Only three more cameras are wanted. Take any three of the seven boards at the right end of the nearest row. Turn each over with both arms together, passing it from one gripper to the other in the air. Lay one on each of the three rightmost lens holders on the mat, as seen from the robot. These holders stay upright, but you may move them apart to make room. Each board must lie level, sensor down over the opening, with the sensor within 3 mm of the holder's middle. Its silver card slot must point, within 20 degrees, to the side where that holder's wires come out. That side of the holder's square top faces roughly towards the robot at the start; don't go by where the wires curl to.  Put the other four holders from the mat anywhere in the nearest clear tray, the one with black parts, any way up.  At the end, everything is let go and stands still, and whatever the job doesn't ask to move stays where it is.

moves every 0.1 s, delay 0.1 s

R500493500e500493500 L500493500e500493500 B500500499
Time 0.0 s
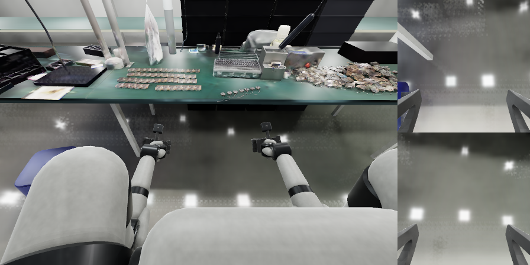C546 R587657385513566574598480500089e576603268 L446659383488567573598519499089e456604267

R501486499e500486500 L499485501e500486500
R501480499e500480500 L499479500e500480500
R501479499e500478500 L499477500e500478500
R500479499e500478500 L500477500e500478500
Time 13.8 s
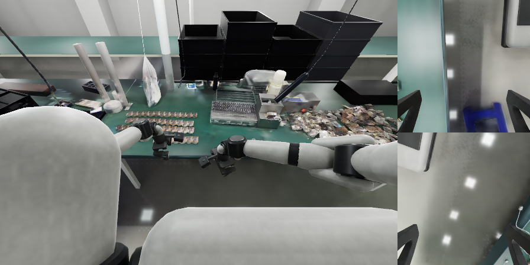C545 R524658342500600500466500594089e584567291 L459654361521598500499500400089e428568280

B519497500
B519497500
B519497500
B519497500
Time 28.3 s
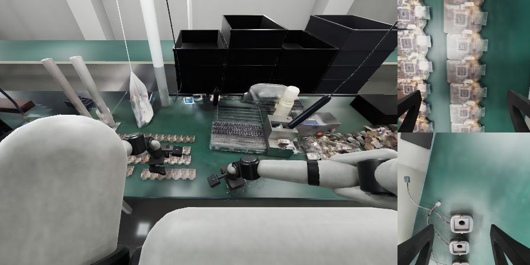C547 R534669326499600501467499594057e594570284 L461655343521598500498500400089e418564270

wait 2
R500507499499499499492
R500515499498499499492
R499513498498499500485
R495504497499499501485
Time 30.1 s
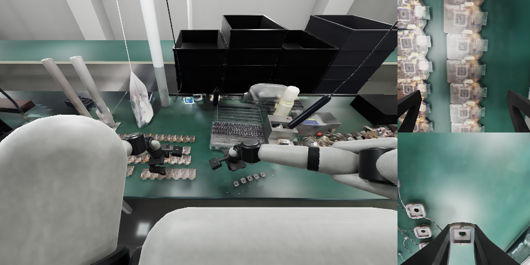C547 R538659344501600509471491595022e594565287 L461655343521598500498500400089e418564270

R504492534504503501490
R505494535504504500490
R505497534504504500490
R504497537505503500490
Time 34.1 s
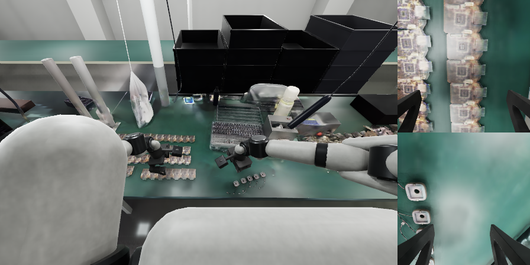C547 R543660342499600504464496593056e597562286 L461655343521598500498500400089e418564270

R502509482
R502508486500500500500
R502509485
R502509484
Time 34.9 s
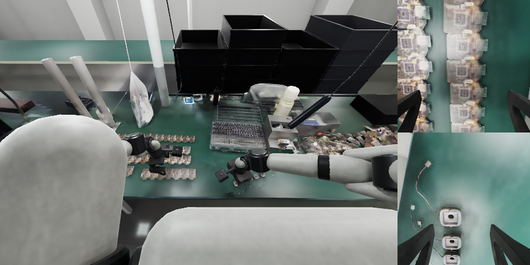C547 R543666332499600501463499593056e598565283 L461655343521598500498500400089e418564270

R502505491
R502505491
R502502494
R502500497
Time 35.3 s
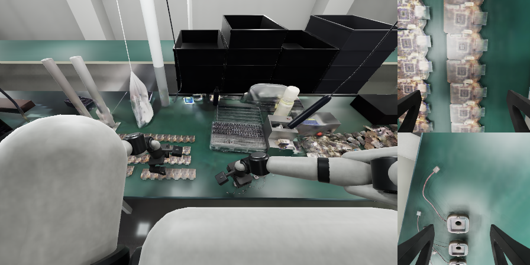C547 R543668329499600501463499593056e598566283 L461655343521598500498500400089e418564270

R502499499
R502499499
R502499499
R502499499
R501499499
hold
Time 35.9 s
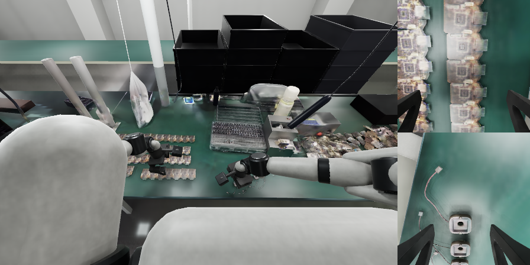C547 R543669329500600501463499593056e598566282 L461655343521598500498500400089e418564270

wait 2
R501507499500500500492
R501516499500500500492
R500513498499500500485
R496504498499499501485
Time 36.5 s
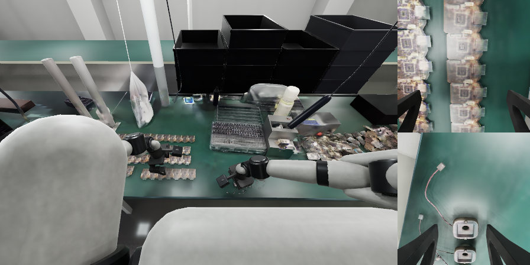C547 R545672328501600501464500593046e598568282 L461655343521598500498500400089e418564270

R495498501500499501485
R496498501500499501485
R497498502500499501485
R497498502500499501485
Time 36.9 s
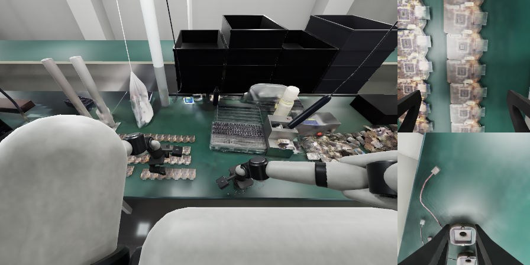C547 R544673327501600500463500593024e597568282 L461655343521598500498500400089e418564270

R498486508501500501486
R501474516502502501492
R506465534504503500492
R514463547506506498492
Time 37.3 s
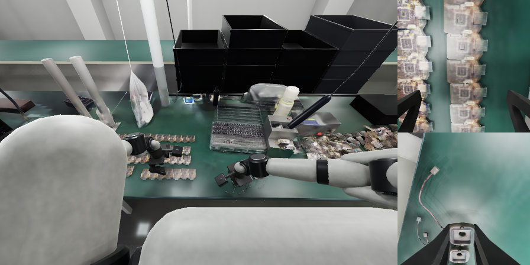C547 R542668331498600502462498593017e598566283 L461655343521598500498500400089e418564270

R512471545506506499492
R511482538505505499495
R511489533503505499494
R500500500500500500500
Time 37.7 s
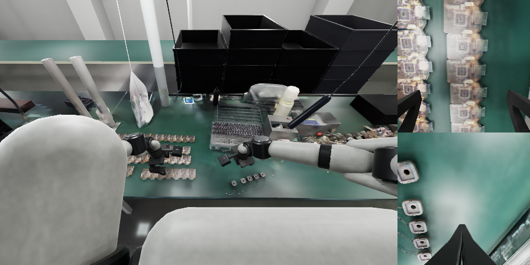C547 R547658348501599511469490595000e598562285 L461655343521598500498500400089e418564270

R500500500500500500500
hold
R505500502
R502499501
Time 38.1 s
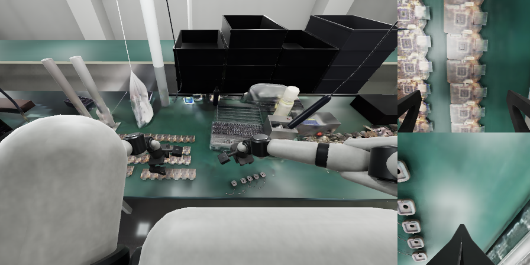C547 R547658349501599512470489595000e597563286 L461655343521598500498500400089e418564270

R503499501
R500499490497498500540
R497499479495494500540
R494502469494491500540
R492505466493491499529
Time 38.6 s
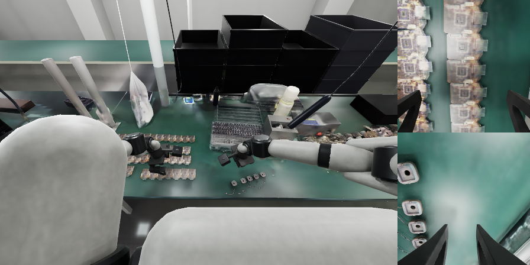C547 R546658345500600509465492594035e598562286 L461655343521598500498500400089e418564270

R494505471494493499516
R497501486497496500507
R499505491499497500500
R500509490
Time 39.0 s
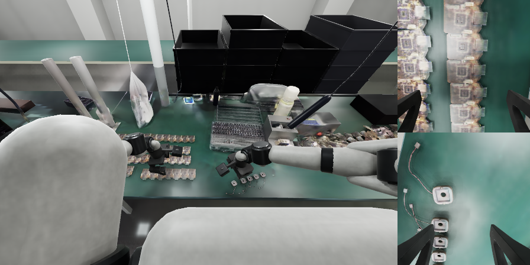C547 R543661336499600502458498591056e599562284 L461655343521598500498500400089e418564270

R498511488499498499500
R498511488
R499508493499499500500
R499506495
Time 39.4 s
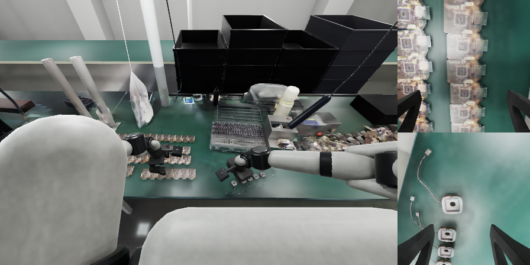C547 R542664333500600501456499590057e598563284 L461655343521598500498500400089e418564270

R499506494
R497507493
R498507493499499500500
R499505495
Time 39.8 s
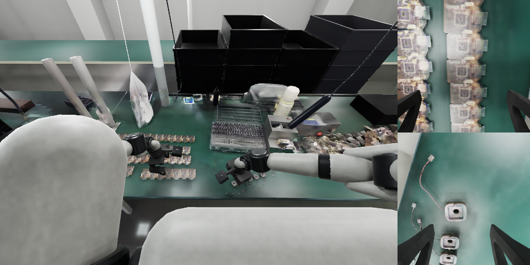C547 R542666331499600501456499590057e598565283 L461655343521598500498500400089e418564270

R500502497
R499501498
R499501498
R499501498
R500500498
hold
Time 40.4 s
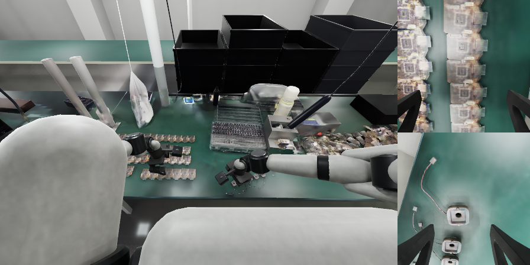C547 R542667331500600500456499590057e598565283 L461655343521598500498500400089e418564270

hold
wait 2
R499509497500497500492
R498518495500495500492
R498514494499497500485
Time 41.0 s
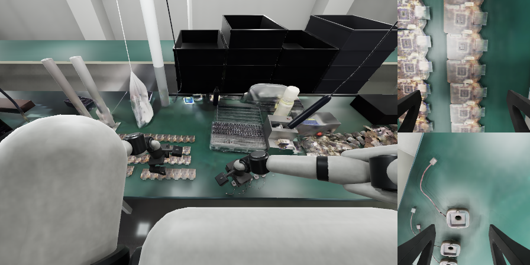C547 R542670330500600501453499588051e597566283 L461655343521598500498500400089e418564270

R497504496499499500485
R499498501500500500485
R500497503500500500485
R500497503500500500485
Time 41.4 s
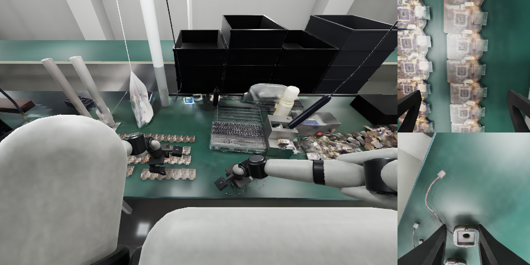C547 R541673328500600500451500587028e596568283 L461655343521598500498500400089e418564270

R500497503500500500485
R502485510501501500487
R504474517502502500492
R507465532505503499492
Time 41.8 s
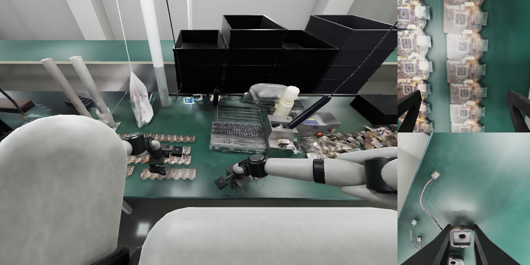C547 R541671329499600500451500587022e596567284 L461655343521598500498500400089e418564270

R513463543506505499492
R514471545506506499490
R511481539505505500490
R509488532504505500490
